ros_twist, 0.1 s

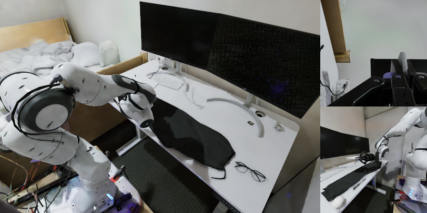R 442 251 212, 43 90 4, -2 -4 100, 7. Camera -37 -471 773, 53 53 -66, 70 -71 0

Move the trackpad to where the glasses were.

twist: {linear: {x: 0.036, y: -0.141, z: -0.009}, angular: {x: -0.01, y: 0.00, z: -0.06}}
gripper: {position: 0.000}
